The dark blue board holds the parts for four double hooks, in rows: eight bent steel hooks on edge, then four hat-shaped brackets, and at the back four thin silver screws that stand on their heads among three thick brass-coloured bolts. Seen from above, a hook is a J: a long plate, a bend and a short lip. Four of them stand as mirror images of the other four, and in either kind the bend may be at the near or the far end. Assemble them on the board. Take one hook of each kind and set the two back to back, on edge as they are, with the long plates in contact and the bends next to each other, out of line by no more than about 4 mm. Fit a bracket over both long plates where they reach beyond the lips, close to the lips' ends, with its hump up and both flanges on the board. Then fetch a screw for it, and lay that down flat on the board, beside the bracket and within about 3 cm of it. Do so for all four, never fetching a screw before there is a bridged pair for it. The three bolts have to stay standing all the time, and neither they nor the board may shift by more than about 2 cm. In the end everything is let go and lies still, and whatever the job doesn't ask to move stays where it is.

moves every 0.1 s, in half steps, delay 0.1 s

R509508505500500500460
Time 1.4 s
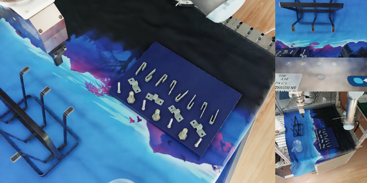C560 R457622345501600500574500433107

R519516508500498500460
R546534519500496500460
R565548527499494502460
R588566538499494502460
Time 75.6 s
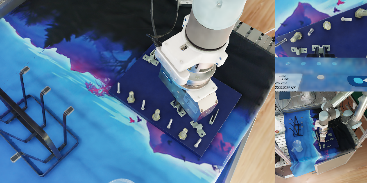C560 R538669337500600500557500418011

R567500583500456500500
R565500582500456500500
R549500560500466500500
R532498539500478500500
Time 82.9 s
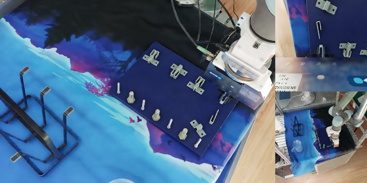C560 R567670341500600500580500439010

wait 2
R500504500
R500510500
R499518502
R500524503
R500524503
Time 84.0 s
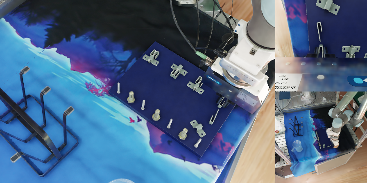C560 R568674340500600499579500439018

R499502504
R499502504
hold
hold
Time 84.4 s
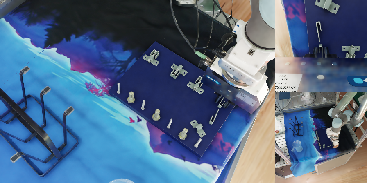C560 R567675341500600500579500439019

R500494500
R500488500
R500478500
R498472499
R495474491499496502500
R490480484499492502500
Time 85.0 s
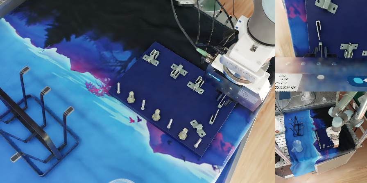C560 R567671341500600500579500439019

R475490464500482500500
R465496451500476500500
R467500455500478500500
R480498471500486500500
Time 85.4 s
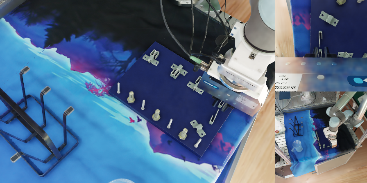C560 R562670333500600500586500450019

R490498487
R497498495
hold
hold
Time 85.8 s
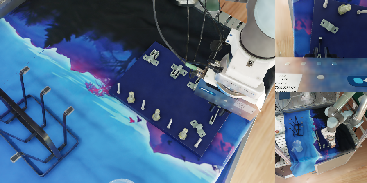C560 R561669332500600500588500452019

R498500496
R498500493
R494500485
R492498481
R492504481
R494510488
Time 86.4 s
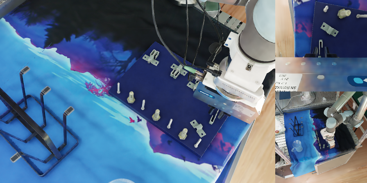C560 R560669329500600500588500452019

R498520493
R500524497
R500526500
R500520500
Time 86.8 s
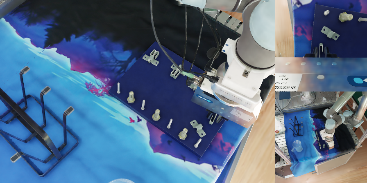C560 R560673328500600500588500452019

R500514500
R502508501
R500504503500500500489
R500502500500500500489
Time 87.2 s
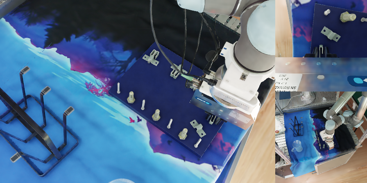C560 R560675328500600500588500452016

R500500500500500500494
hold
hold
hold
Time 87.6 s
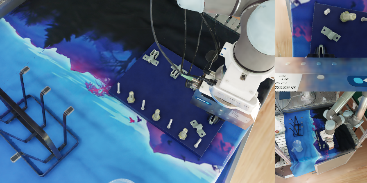C560 R560675328500600500588500452010

R500494500
R500488500
R500478500
R500472500
R503474513500504500500
R505482525500508500500
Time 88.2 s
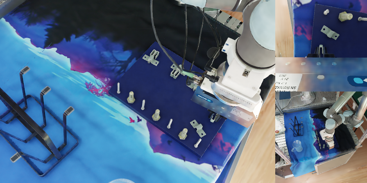C560 R560671329500600500587500451010

R512492561500516500500
R519498588500522500500
R517500581500520500500
R511500553500514500500
